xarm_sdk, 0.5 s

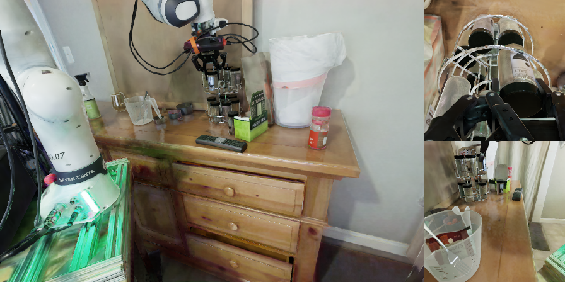R 496 245 216, 18 29 -94, -87 50 -1, 44. Camera 214 -590 360, 25 86 -45, 94 -33 -10
arm.set_servo_cartesian([495.7, 245.5, 215.6, -179.4, 20.0, -119.7])
arm.set_gripper_position(432)

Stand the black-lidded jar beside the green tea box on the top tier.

arm.set_servo_cartesian([494.0, 248.1, 211.8, -180.0, 20.7, -118.9])
arm.set_gripper_position(36)
